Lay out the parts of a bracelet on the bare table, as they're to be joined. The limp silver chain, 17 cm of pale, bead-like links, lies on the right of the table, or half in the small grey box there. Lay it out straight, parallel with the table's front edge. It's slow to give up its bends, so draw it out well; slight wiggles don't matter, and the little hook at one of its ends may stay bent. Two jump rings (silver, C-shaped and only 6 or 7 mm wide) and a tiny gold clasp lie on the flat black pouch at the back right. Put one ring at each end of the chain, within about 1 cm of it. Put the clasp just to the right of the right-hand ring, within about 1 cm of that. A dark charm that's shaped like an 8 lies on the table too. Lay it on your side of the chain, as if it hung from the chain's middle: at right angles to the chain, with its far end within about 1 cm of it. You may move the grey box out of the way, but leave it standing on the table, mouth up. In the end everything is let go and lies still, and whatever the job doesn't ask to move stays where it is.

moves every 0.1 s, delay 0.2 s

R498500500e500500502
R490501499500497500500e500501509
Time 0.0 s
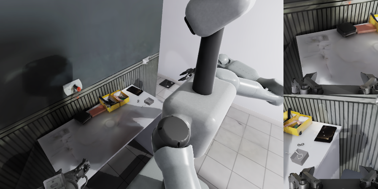C539 R575650489424560525533503594090e678614391 L428650318465561572589497545089e534614230

R480503497499493501500e500502521
R469505495499490501500e499503532
R460507494499488501500e498504541
R452507490500485500500e495503550
R446508487500482499500e491501558
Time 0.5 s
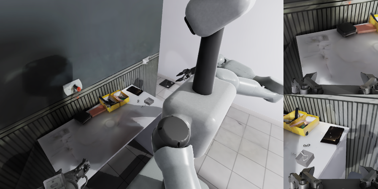C539 R564653487421560515523505597090e677614402 L428650318465561572589497545089e534614230

R442509483500480499500e486498565
R440510478500478497500e480494570
R441512474501477495500e474489572
R443513471503476494500e467484573
R447515469504476493500e461478571
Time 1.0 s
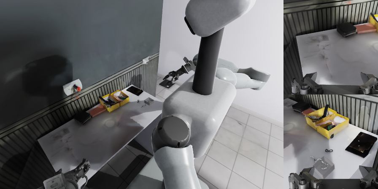C539 R538658478423563489490505599090e669612430 L428650318465561572589497545089e534614230

R453517468505476491500e454472568
R460519470507476489500e448466564
R467520473509476487500e443461558
R475523477510477486500e439457550
R481523482511478486500e437452541
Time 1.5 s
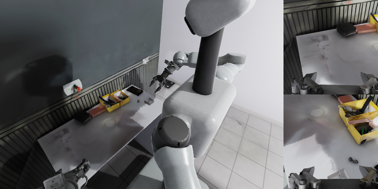C539 R517667465443576469453500588090e648599460 L428650318465561572589497545089e534614230

R489519494513480485500e437447530
R492515502515482485500e437447521
R497514507515484486500e440449512
R501510512515485487500e444450504
R503507519516487487500e447453498
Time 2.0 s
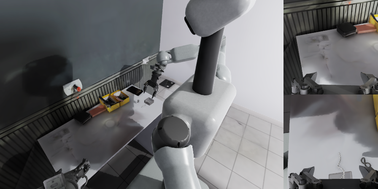C539 R512677461474593473427499569090e620577475 L428650318465561572589497545089e534614230

R504503522515489488500e452457493
R504499522514491489500e458463490
R504497522512493491500e465469489
R503496519510494493500e472475489
R502496515508496495500e480481491
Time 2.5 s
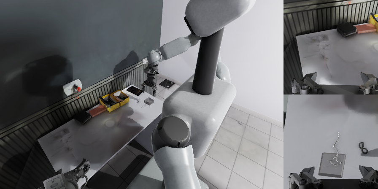C539 R515679471495600493417500555090e600558473 L428650318465561572589497545089e534614230

R501496509505498497500e487488494
R500498505e494495497
R500499502
hold
hold
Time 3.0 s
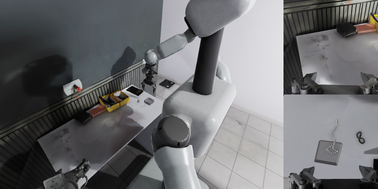C539 R515678475500600500415500552090e592552470 L428650318465561572589497545089e534614230

hold
R492506488500502500460
R483512476500504500460
R475523459499505499460
R470530451499506499460e445504495
R480534462499503499466e451503493
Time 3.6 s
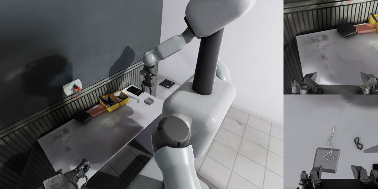C539 R509682468499600501419499558049e586553470 L428650318465561572589497545089e534614230

R493532483500500498479
R502521495500500498493
R502509498e492500498
Re496496497
hold
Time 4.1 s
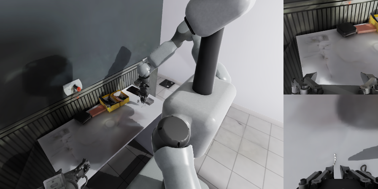C539 R503693458500600500421500561015e572556470 L428650318465561572589497545089e534614230

hold
hold
R495505494
R491511489
R494514490e477496490
R499513495e478491487
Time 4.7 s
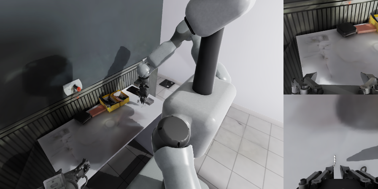C539 R502695456500600501421500561015e569555468 L428650318465561572589497545089e534614230

R502508503
R500504502
R500503500e488491489
R501504499e485489486
R502503503
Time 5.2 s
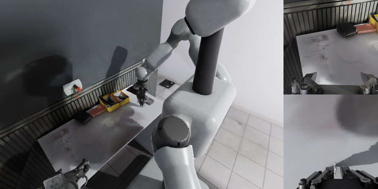C539 R501699454500600499421500561015e562554465 L428650318465561572589497545089e534614230

R501503502
R500502502
R501502501e494496495
R502502500e495496495
R502502500
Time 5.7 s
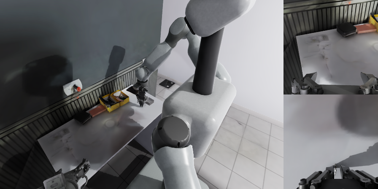C539 R501699455500600500421500561015e559552462 L428650318465561572589497545089e534614230

R502502500
R502502500
R502502500
R502502500
R502502500
R502502500
R502502500
R502502500
R502502500
R502502500500500500494
R502502500500500500494
R502502500500500499487
R502502499500500499491e493496494
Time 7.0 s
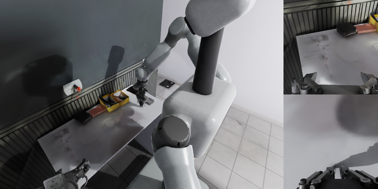C539 R501699455500600501421499561009e558551461 L428650318465561572589497545089e534614230

Re494496494
hold
R500498500
R500496500
R500496500
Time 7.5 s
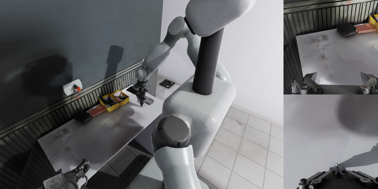C539 R501700455501600501421500561002e557550460 L428650318465561572589497545089e534614230

R499497500
R499498500
hold
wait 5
R501487501
R502474502
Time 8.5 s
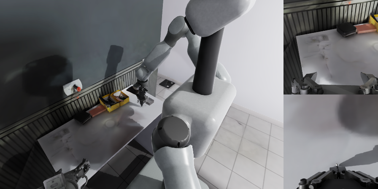C539 R501699455501600501421500561002e559548459 L428650318465561572589497545089e534614230

R508465511
R516464518500499501498
R522463523
R524463524501499501498e537475489
R519459520e535475485
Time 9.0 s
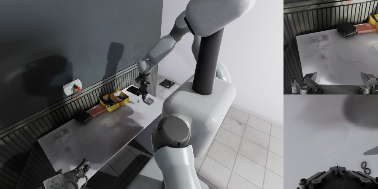C539 R507684460501600500420501559002e568539456 L428650318465561572589497545089e534614230

R514455515
R507451511
R505450510500499501498
R504449509
R504449510
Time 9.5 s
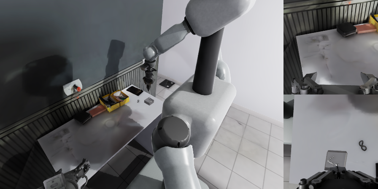C539 R515662465502600499418502558002e584529449 L428650318465561572589497545089e534614230

R519465493501499502498
R533480476502498502498
R548503480500498500498
R551516496500497500498
R543531512
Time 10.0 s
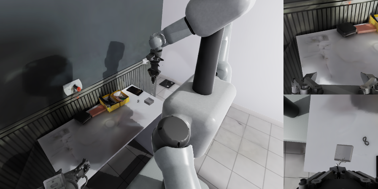C539 R527649461501600501417500555002e600524443 L428650318465561572589497545089e534614230

R531537519499499501498e522521524
R508540505e500521530
R490540483
R481538472
R482536473
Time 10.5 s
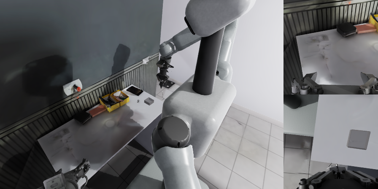C539 R537665465499600501416499555002e606530449 L428650318465561572589497545089e534614230

R482534474499500498498
R482533474499501498498
R481532474499501499498
R481531474499501499498e452509504
R480530474499501499498e448508499
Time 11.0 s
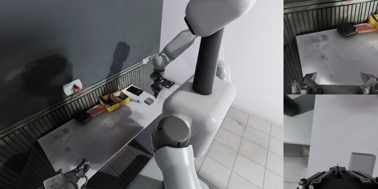C539 R526681453500600501417499556002e588535457 L428650318465561572589497545089e534614230

R481530477501501499498
R481529477
R481528474499501499498e451514493
R481522475499502499498e454509487
R482517479501502499498
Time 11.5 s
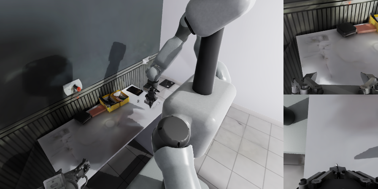C539 R516694441499600499420500560002e567541458 L428650318465561572589497545089e534614230

R483511481501502499498
R484507481500503500498
R484504483
R486504484500502500498e481502488
R491503491e486499489
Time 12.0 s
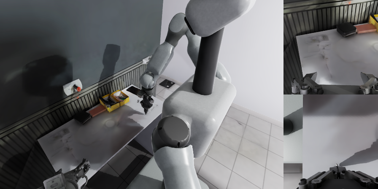C539 R508699432500600500423500564002e553545454 L428650318465561572589497545089e534614230

R496501497
R499500500500500500514
R500499500500500500513
R500499500500500500511
hold
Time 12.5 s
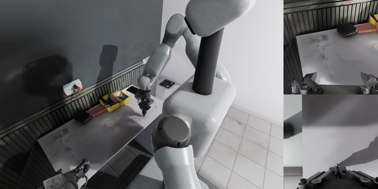C539 R506699429501600500424500565012e550545451 L428650318465561572589497545089e534614230

hold
hold
R500485501
R501470502
R512463518500499501500
R525465533500497501500
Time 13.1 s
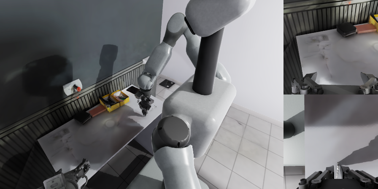C539 R507694429502600500424501565015e555541451 L428650318465561572589497545089e534614230

R538475546500498501500e552473498
R543483550501497501500e550479498
R548487553501497500500
R546487550500498501500
R534490540500499501500
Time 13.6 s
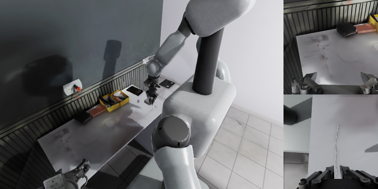C539 R524683449501600500419501558015e575531450 L428650318465561572589497545089e534614230

R525493528
R512496514
R504498506
hold
hold
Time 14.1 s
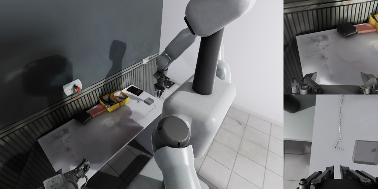C539 R535680461500600500418500557015e588529450 L428650318465561572589497545089e534614230

hold
R497502501500490500500
R495504501500481500500
R494507500500471499500
R492508499500464499500
R491509500501461500500e492510510
R490510500500460500500e494511512
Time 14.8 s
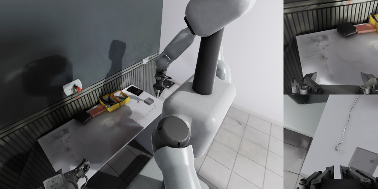C539 R532682461500600500402500521015e585530451 L428650318465561572589497545089e534614230

R488510497499460500500
R489510499500460500500
R490514499500462500500
R490519498500464500500
R494524497499478499500
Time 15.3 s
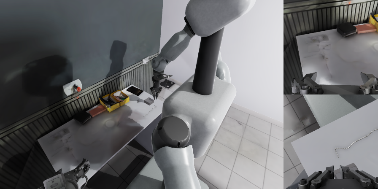C539 R528686462500600501414500450015e580535455 L428650318465561572589497545089e534614230

R498526497499492499500
R500517498e494514511
R500507497e500507506
R498502498
R499501500
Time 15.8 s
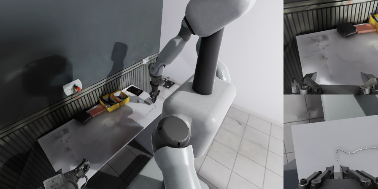C539 R526694461500600501426501433015e576540460 L428650318465561572589497545089e534614230

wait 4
R505505494
R510510488
R510511488
R506509495
R502507499
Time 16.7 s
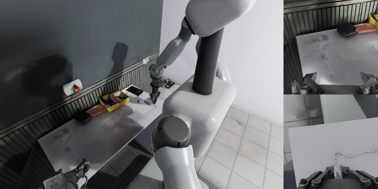C539 R528697458500600501426501433015e576542461 L428650318465561572589497545089e534614230

R501505500
R501504500
R500504500
R501503500
R501503500
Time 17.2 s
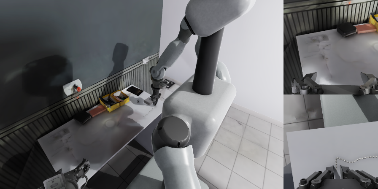C539 R528699458500600501426501433015e575543462 L428650318465561572589497545089e534614230

R501503500500500500494
R501503500500500500494
R502503500
R503502501
R503502501
R503502501
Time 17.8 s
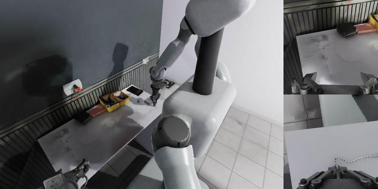C539 R528700458499600500426500433007e574544462 L428650318465561572589497545089e534614230

R503502501
R503502501500500499493
R503503501500500499493
R503502501
R503502501
R503499501
R503496501
R503496501
R500497500
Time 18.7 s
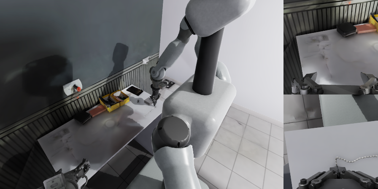C539 R528700458500600501426501433002e574543462 L428650318465561572589497545089e534614230

hold
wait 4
R500498499500509500499
R500495498500519500499
R500493498500527501499
R499491498500531501499
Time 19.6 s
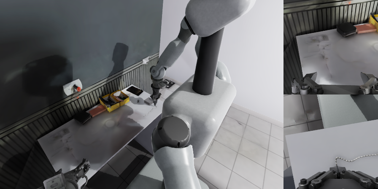C539 R529698458501600500417501444002e576542462 L428650318465561572589497545089e534614230

R500491497500533500499
R499490497500533500499
R498490496500532501499
R498490496500532501499
R499491496500533500499
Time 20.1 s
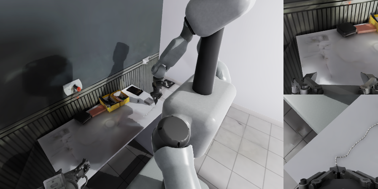C539 R529694457501600501400501500002e580541461 L428650318465561572589497545089e534614230

R498491496500533500499
R497490496500532501499e516504506
R497490496500532501499e515502504
R501497501500524501499
R505504507500515501499
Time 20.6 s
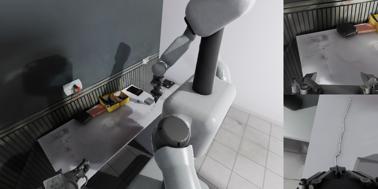C539 R529690455501600500418501558002e585541462 L428650318465561572589497545089e534614230

R509510509500507501499e494496496
R510512509e487493493
R513511513
R511511513
R510512512
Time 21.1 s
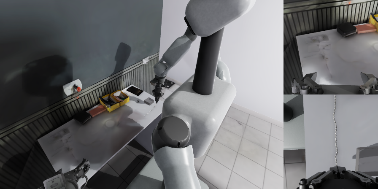C539 R533693458500600500426500567002e586541462 L428650318465561572589497545089e534614230

R510513511e493503502
R509513511e493503502
R510512512
R506507507
R503503503
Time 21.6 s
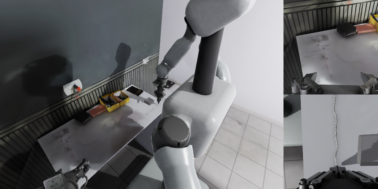C539 R537699464500600500426500567002e585542463 L428650318465561572589497545089e534614230

R500500501500500500514
R500499501500500500514
R500499501500500500511
hold
hold
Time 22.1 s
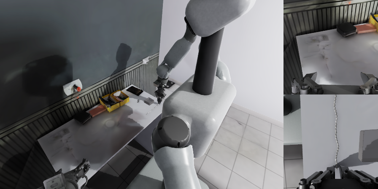C539 R538699464500600500426500568015e585542463 L428650318465561572589497545089e534614230

hold
R499486501
R498472502
R482468515501504500500
R469472527501507500500
R455484540502508501500
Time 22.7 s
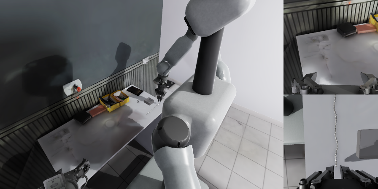C539 R537691465501600499428502570015e585540462 L428650318465561572589497545089e534614230

R451494545501509501500
R452501545500510500500
R451502545501511500500
R450503544501511500500
R450503543501510500500
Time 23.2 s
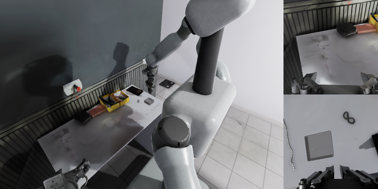C539 R514687486500600500441500581015e574545462 L428650318465561572589497545089e534614230

R452505542500510499500
R453507540500509499500e453534500
R469517527501506500500e465529500
R485525513
R498519502
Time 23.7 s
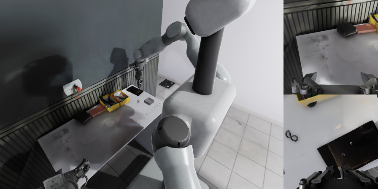C539 R492688506500600500455500589015e556557464 L428650318465561572589497545089e534614230

R500508499
R499501499
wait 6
R496505497500485500500
R492510495500470500500
R497513496500480499500
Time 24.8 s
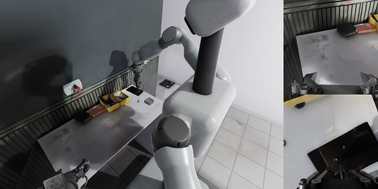C539 R490693506499600500448500585015e552562464 L428650318465561572589497545089e534614230

R501513499500495499500
R502510501
R501507501e504507505
R501504500e504505505
R502504499
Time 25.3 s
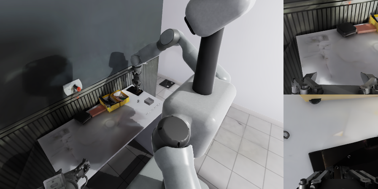C539 R489698505500600501433500575015e550564464 L428650318465561572589497545089e534614230

R503504499500500499485
R503503499500500499485
R503503498499500499492
R502503498499500500496
R502500499
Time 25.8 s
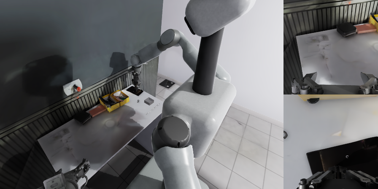C539 R489698505500600501434500575005e550565465 L428650318465561572589497545089e534614230

R502497499
R502497499
R501497500
R500497501
R500498501
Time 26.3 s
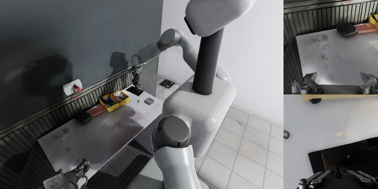C539 R489698504500600500434500575005e551565465 L428650318465561572589497545089e534614230

R500498501
R500498502
R500498502
R499498501
R499498501
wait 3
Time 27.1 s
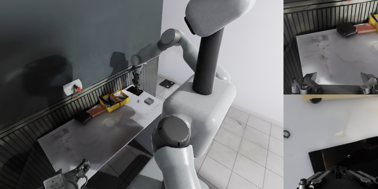C539 R490698505500600500434500575005e552562465 L428650318465561572589497545089e534614230

R501486499
R503472498
R519471487501499500496
R537478475501497500496
R551489463499496499496
R554494462499496500495
R555498460499496500496e550476500
